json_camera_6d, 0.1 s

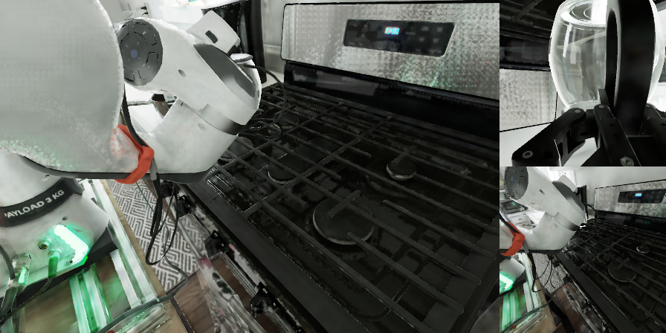R -62 -215 603, 18 -27 95, -98 -2 19, 21. Camera 377, -13 -79 -60
{"arm": {"position": [-0.062, -0.215, 0.603], "rotation": [0.029, 0.963, 0.269, -0.982, -0.022, 0.186], "gripper": 0.021}}

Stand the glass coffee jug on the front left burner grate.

{"arm": {"position": [-0.068, -0.177, 0.573], "rotation": [0.050, 0.964, 0.263, -0.978, -0.005, 0.207], "gripper": 0.000}}
